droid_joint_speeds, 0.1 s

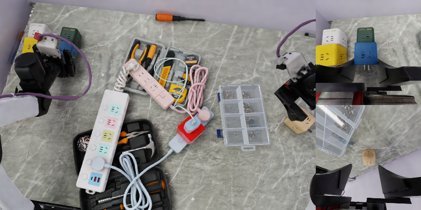R joints -7 130 121 -79 -3 -54, 427 -379 113, 6 4 -100, 74 -68 2, 87. L joints 10 121 56 42 10 7, 519 376 34, 93 0 -38, -2 -100 -4, 60. Camera 157 -3 787, 30 5 -95, 15 -99 0

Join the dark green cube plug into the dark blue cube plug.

[-0.01, 0.04, 0.06, -0.05, -0.01, -0.02, 0.01, 0.00, -0.01, 0.00, -0.02, -0.01, 0.03, 0.51]
